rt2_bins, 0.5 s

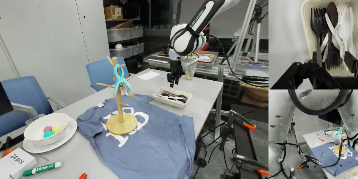R 514 -295 113, 0 -4 -100, 30 95 -4, 54. Camera 344 491 470, 46 -77 -45, -87 -50 -4

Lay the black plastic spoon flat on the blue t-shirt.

0 128 128 128 127 128 128 100
